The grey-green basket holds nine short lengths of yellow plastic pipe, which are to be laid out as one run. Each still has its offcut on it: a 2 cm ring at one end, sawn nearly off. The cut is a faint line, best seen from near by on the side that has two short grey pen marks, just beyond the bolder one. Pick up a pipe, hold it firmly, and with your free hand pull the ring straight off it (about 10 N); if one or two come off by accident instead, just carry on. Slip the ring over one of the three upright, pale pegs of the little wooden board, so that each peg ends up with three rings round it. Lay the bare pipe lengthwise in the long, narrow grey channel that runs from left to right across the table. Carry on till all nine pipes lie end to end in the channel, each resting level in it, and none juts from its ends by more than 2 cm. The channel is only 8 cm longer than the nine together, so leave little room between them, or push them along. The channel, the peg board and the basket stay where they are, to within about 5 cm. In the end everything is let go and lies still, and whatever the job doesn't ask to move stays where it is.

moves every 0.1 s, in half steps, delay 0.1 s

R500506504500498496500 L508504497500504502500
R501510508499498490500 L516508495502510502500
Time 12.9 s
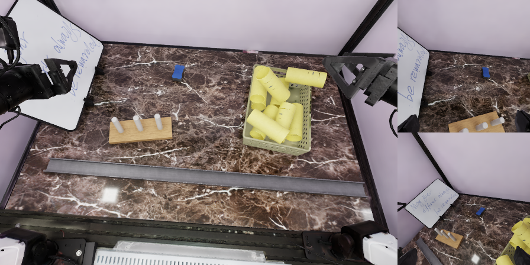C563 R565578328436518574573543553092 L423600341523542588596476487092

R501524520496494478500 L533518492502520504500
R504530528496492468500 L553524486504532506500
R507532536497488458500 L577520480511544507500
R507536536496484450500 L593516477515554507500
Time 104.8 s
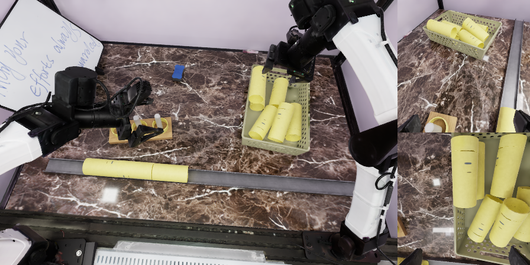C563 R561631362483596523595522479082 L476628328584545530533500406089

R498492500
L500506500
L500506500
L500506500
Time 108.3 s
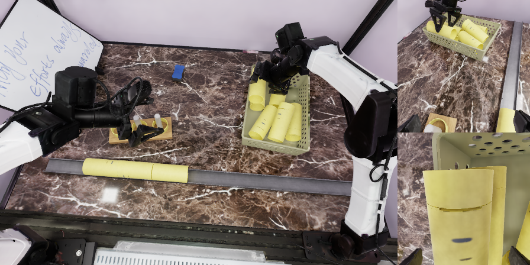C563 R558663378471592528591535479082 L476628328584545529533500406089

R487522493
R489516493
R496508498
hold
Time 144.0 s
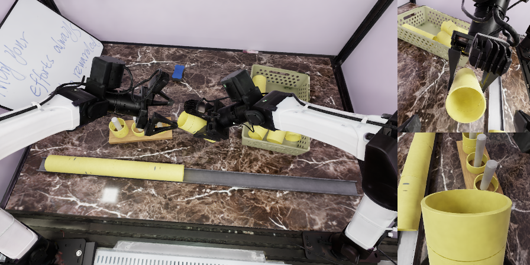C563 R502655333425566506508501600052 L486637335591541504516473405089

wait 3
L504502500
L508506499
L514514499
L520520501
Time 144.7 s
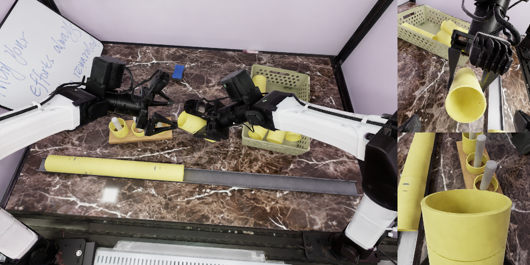C563 R502655333425566506508501600052 L486638335591541504516472405089

L526524502504500498500
L530526500
L532524496
L524520494
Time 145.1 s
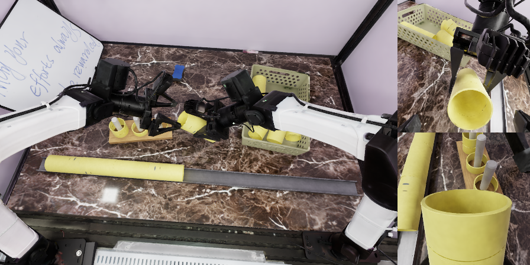C563 R502655333425566506508501600052 L490640336592540503515472405089

L520520495
L518522497
L518528497
L516530495
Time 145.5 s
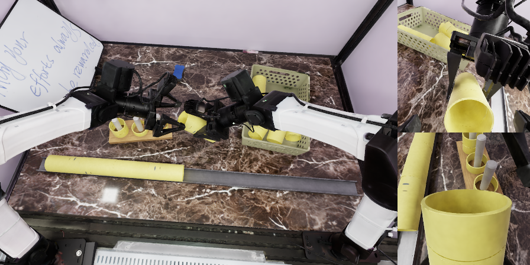C563 R502655333425566506508501600052 L492641336592539502514472405089

L514528495
L512526495
L510524495
L508524495
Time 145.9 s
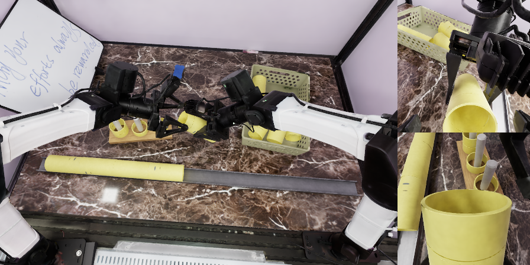C563 R502655333425566505508501600052 L494642336592538503514473405089

L504524496
L504522494
L504522494
L504522494
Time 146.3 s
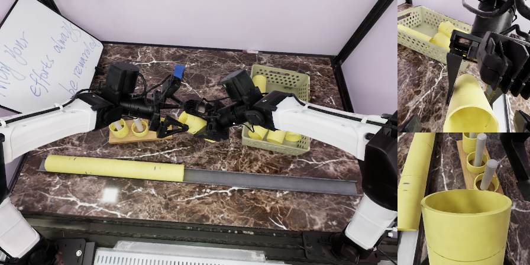C563 R502656333425566505508501600052 L494642336592539503514473405089

L502520494
L500514498
L498506500
hold
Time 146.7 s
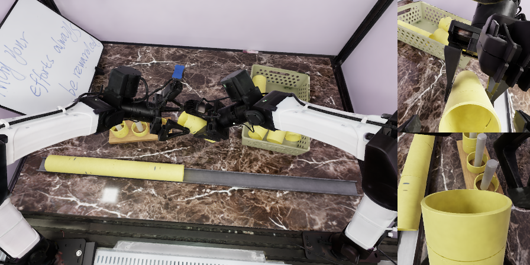C563 R502656333425566505508501600052 L494644335591540504516474405089

hold
hold
hold
hold
L500498500498500498460
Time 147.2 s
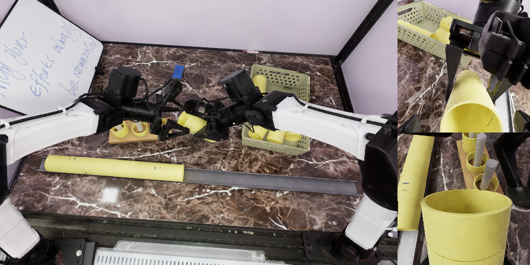C563 R502656333425566506508501600052 L494645335591540505516474405089

L500498500498500498460
L500498500500502498460
R500498496 L498500504500500500460
R500498496 L498498504500500500460
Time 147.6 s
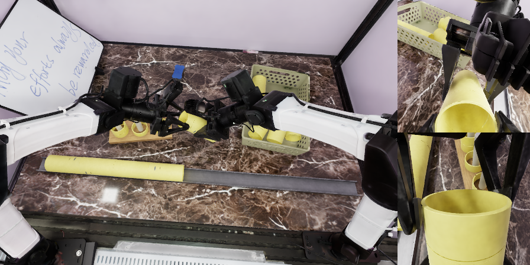C563 R502656333425566506509501600052 L494645334592540504516473405052

R500498496 L498498502500500500460
L498498502500500500460
R502500496 L494496502
R504500498 L490492501
R508504495 L480482501
R512508495 L470474502
R516514493 L456462503
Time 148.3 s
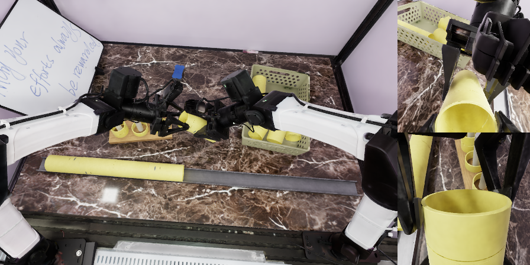C563 R501656333425565506508501600052 L494645334591540502515472405052

R522516492 L442448506
R530518496 L430436509
R542524497496500494490 L423426516506496500490
R553532490493504482490 L417432520506494506490
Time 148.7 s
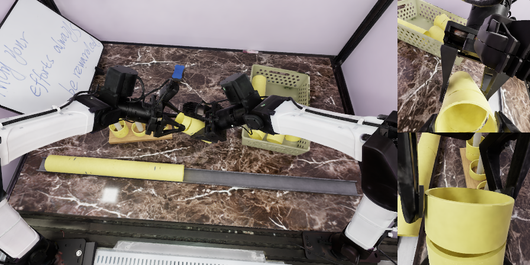C563 R501658331423564504506501600052 L488643334591541501515470406052

R547522485497504480490 L429440515507496510490
R524502466502500472490 L450462500508502522490
R518496449505500464490 L454482495506504532490
R515490433505498454490 L446500502505500544490
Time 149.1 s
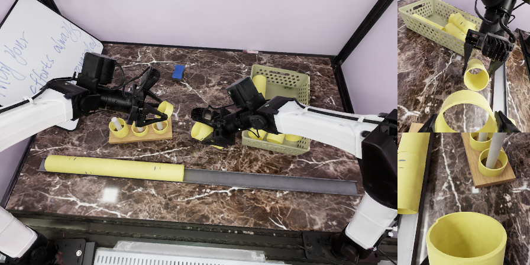C563 R508665328432574502509506599052 L479639338588548505520472406052

R513484431506498449490 L438514509504498552490
R515480437506500445490 L433530511502494558490
R520480442508502443490 L431548511499494562490
R522488440506504441490 L428558509497492564490
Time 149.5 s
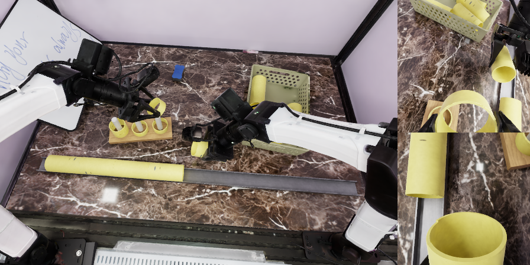C563 R508665316452588499505504600052 L472639341575566509528481406052

R522498440504506442490 L427556511497492564490
R523506460503508454490 L442536506500496548490
R518520469501508462490 L446528506499496544490
R512524477502508468490 L450524506501498540490
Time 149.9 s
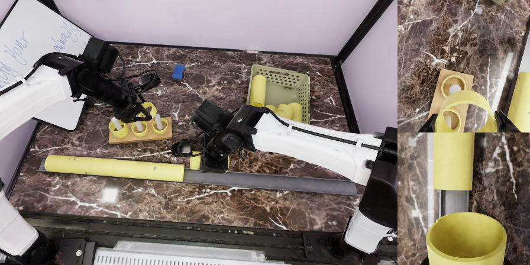C563 R509665307471596498504503600052 L464647343556582510535487407052

R499518480504508474490 L452522508501496540490
R487512483505506482490 L456520507501498536490
R487506489505504488490 L462516505500498532490
R490504499506504494490 L468508504500500528490
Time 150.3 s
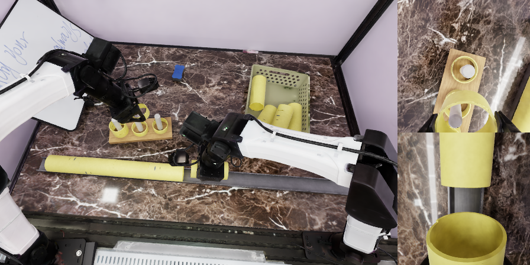C563 R508669302481598497505504600052 L458651345542590512539493408052

R490500505506504496490 L474506502500500524490
R488500505506504496490 L478502502500500522490
R488498505506504498490 L480502499499502520490
R490496505506502498490 L482502499499502520490
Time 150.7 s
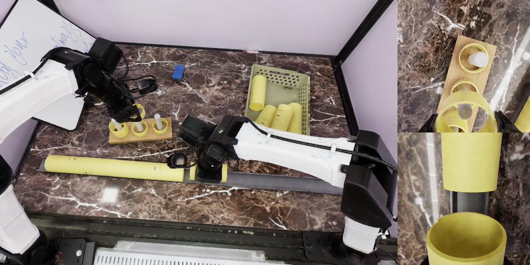C563 R507670302482598497507504600052 L455652346533594512542497409052

R494492504506502498490 L488500497501502516490
R494492506508502497490 L492496495501504514490
R494492506508502497490 L497492492501504510490
R494492506506502498490 L499492492498504506490
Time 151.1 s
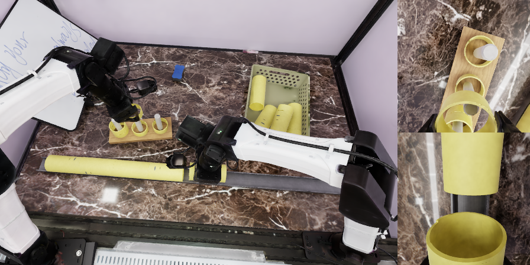C563 R507670302482598498507503600052 L453653346528595513542499409052

R494492504 L499492492498504506490
R498494504 L502490494500504504490
L502492494
R504502500 L502496494
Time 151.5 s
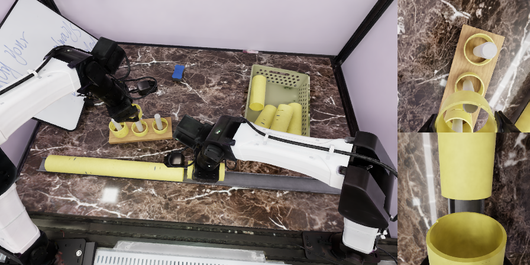C563 R506669303482598500508501600052 L454653346527596512541500409052

L500496496
L498494500
L498494502
L500494502
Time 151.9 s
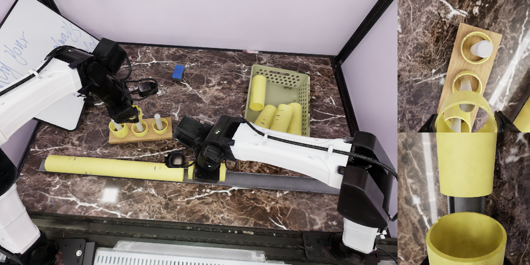C563 R507670303484599500508501600052 L454653345526596511540500408052

L500496502
hold
L500496502
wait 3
R498504500 L500502502
R496510500 L502508500
R492520501 L502522500
R486530501 L502538498
R480540501 L502562494
R476544504 L499576492
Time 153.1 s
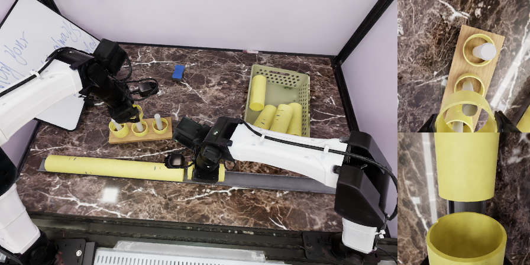C563 R506673303484599499508502600052 L454656346527596512540501408052

R476538504 L502574496
R474532506 L504570500
R476520506502504504490 L504560502
R478512506504502506490 L504556500
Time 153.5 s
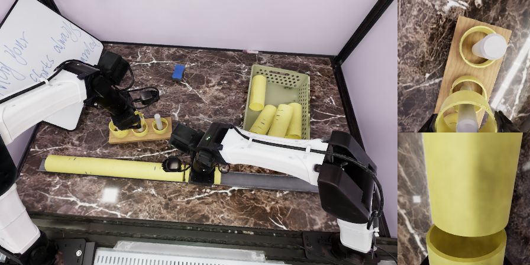C563 R503679303485599499508502600052 L454663346527595514540502408052

R484504505502502506490 L502550496
R490502505 L500546494494500502490
R494502502 L497540490492500503490
R494502504 L497538488492500505490
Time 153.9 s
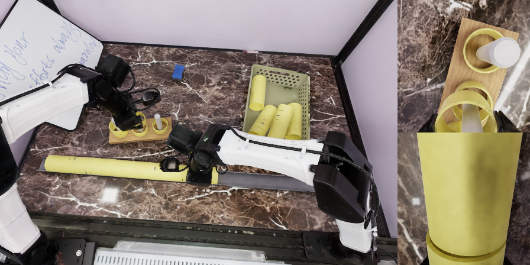C563 R502679303484599500508502600052 L454665346528595515540503409052

R494504504502502502514 L497536486492500505490
R496504502502502502514 L497534488492500505490
R498504502502502500513 L497532488492500503490
L497522490
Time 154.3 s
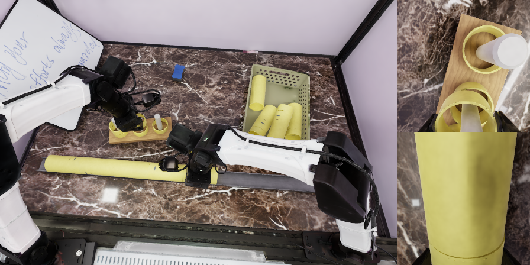C563 R501679304482598501509501600064 L454669345526596512540500408052

R504504498 L500508494
R504504498
R504492498 L502496498500500500522
R504480498 L502498498500500500522
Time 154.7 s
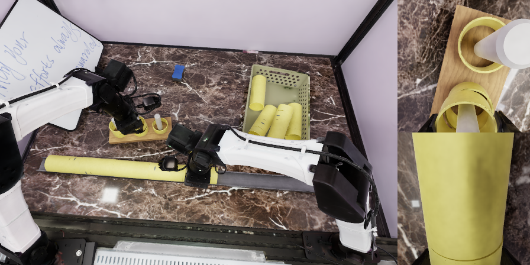C563 R501679303483598501509501600064 L454670345526596512540500408052

R504450500498504498500 L502488498500500500521
R504420500498506500500 L500478500
R502424500498506502500 L498478500
R516412505498516502500 L498454500
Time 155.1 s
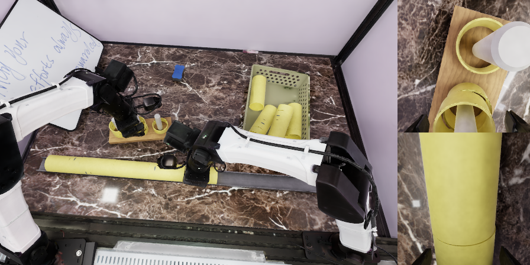C563 R500674304482598501511501599064 L454670344526596511540500408073

R531396510496526502500 L500428504
R544384529496538506500 L506400504506500496500
R554378546497548510500 L510382503509500489500
R573398561497554510500 L517382489511500481500
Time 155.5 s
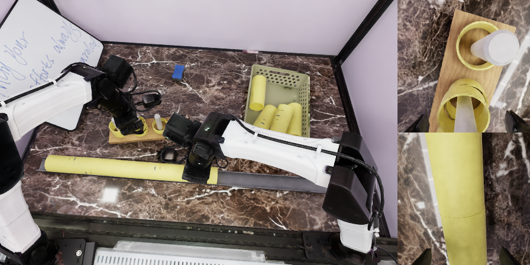C563 R503664305482598502523503597064 L454663345526596510540499408073

R581420566495556508500 L525384480512502473500
R564442547494542506500 L527402482510502473500
R563452541494540506500 L536416477512502467500
R565454539494542506500 L542430469511504461500
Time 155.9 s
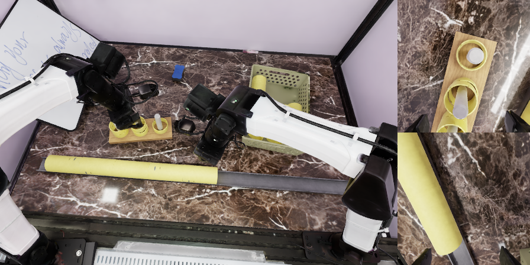C563 R512656317480598506546504589064 L456651343535592516539501408073

R558458530494534506500 L538444471511502463500
R565454535495538508500 L546434475515504457500
R571454541493542509500 L553422482521504452500
R562462530492536507500 L547430487519504458500
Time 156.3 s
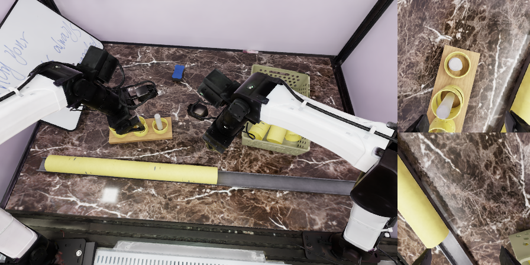C563 R519652324479597509561506579064 L460648338547586518538499407073

R564460531490538507500 L551424484519504455506
R565456533491540509500 L555420484520504450506
R554454526493534509500 L547432485517504457500
R557444534495536512500 L551424482521504454507
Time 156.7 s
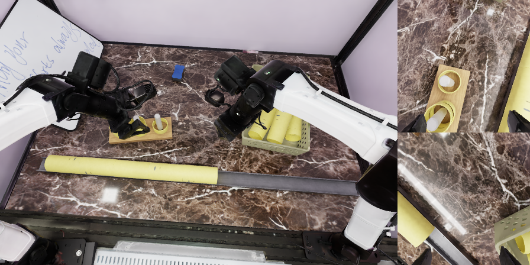C563 R528651330481598509575509565064 L465643334561576522537498407078

R559436544499540514500 L555416484522506450507
R549438535499534514500 L545426485519504457505
R555436540499538514500 L545422487519506457506
R557436542499540514500 L543420489521504456506
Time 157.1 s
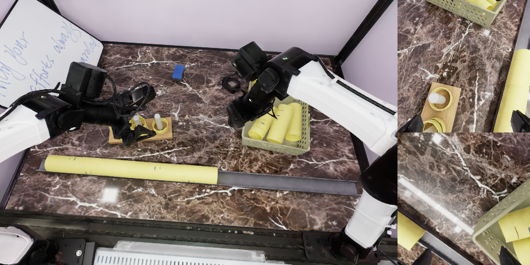C563 R537647338481597512587511548064 L471637330573562527536498407088

R549440535499534512500 L537432489517504463500
R553444536497538512500 L531436490516504467500
R559448540495540512500 L528436496516504471500
R550458530495534510500 L520444499512504477500
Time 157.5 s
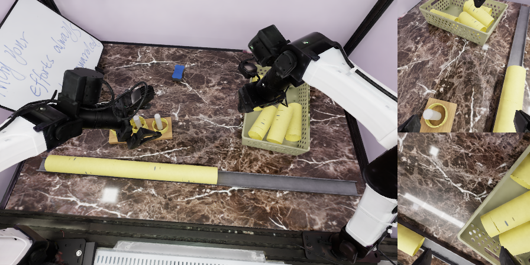C563 R543641345479596516593514534064 L474634329579554529535498406090

R557464538493538509500 L516452497511504481500
R559474540489540509500 L512456499509504485500
R549480533488534507500 L508460497509504487500
R553480532489536509500 L506462496507504489500
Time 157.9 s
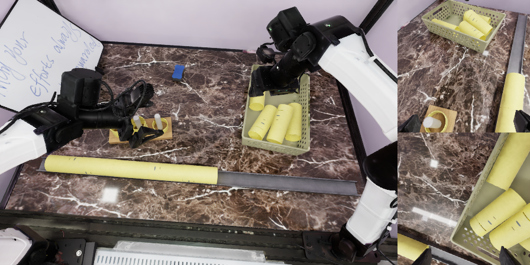C563 R551636353479596520597518515064 L475633329581551529535499406090

R554478528490536507500 L506464496507504489500
R550474530491534509500 L506468498507502491500
R546478527493532509500 L504478500506502494500
R542484519490526507500 L502492500
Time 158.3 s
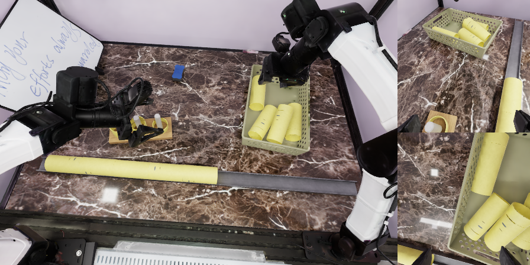C563 R558633360480595523598520499064 L476628329584546530533500406090

R533488510490522507500
R527486508492518507500 L500504500
R522488504492514507500 L498506500
R520490501492510505500 L498506500
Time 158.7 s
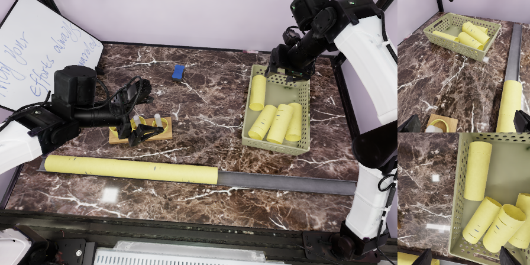C563 R562632363481596523597522489064 L476628329584545530533501406090

R518490501494510504500 L498506500
R518492501492510505500 L498504502
R520492501494512504500 L498504502
R520490503494510504500
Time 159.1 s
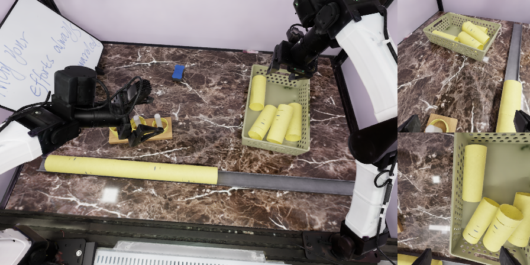C563 R563631364482596523596522485064 L476628328584545530533500406090

R518494497494508504500
R514494495496504504500
R509496491496502504500
R507496491
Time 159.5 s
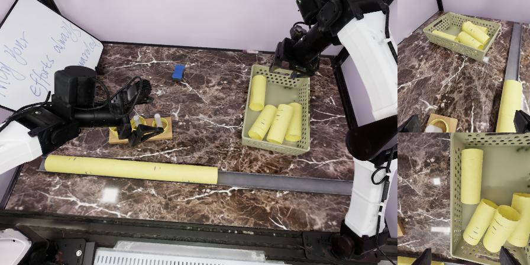C563 R564631365482596523596522482064 L476628328584545530533500406090

R507496491
R507496491496502504500
R509496491
R507496491
R503494492
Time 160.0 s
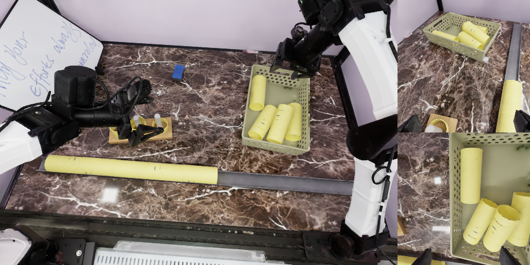C563 R565632364481596521595523481064 L476628328584545530533500406090

R500490494
R498488496
R500488496
R500488498
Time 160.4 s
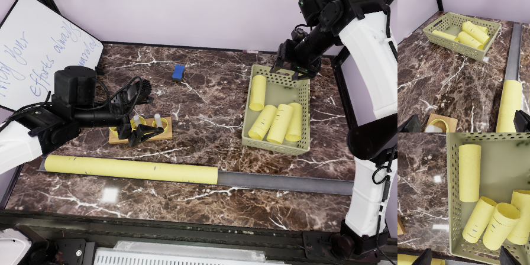C563 R565632364481596520595523481064 L476628328584545530533500406090

R500490498
R500494500
hold
R500504504
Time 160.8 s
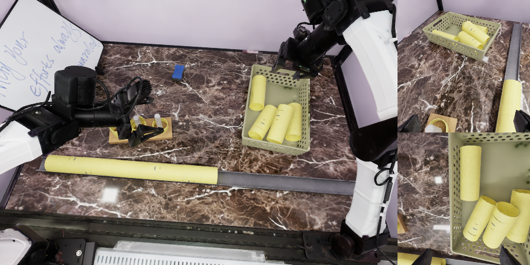C563 R566630363480596522595524481064 L476628328584546529533500406090

R498506504
R498504504
R498504504
R500504504
R500504504
R500504504
R500504504
R499516508
R499530512
R498560522
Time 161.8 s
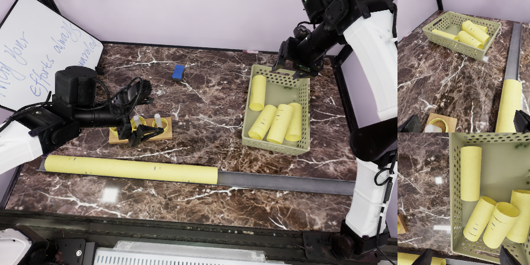C563 R566630364480595522595524481064 L476628328584546529533500406090

R496584532
R496570532
R497566540506500502500
R497570544508502501500
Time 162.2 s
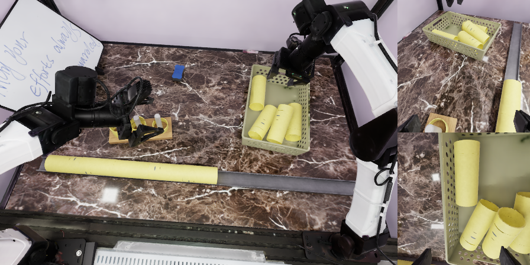C563 R565641366481596519595523480064 L476628328584546529533500406090

R497590546
R499574536
R495580536504500500495
R493584537504500500495
